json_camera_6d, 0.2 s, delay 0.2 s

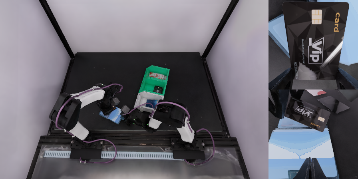R -82 168 996, -77 -16 61, 51 -74 44, 0. L -195 142 988, -15 55 82, 61 70 -36, 53. Camera 965, -2 -51 -86
{"right": {"position": [-0.082, 0.168, 0.996], "rotation": [-0.383, -0.651, -0.656, 0.508, -0.741, 0.439], "gripper": 0.000}, "left": {"position": [-0.195, 0.142, 0.988], "rotation": [0.775, -0.451, 0.442, 0.614, 0.701, -0.362], "gripper": 0.053}}

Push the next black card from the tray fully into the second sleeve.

{"right": {"position": [-0.090, 0.160, 0.998], "rotation": [-0.387, -0.646, -0.658, 0.500, -0.747, 0.439], "gripper": 0.000}, "left": {"position": [-0.201, 0.138, 0.994], "rotation": [0.764, -0.460, 0.453, 0.629, 0.688, -0.362], "gripper": 0.050}}
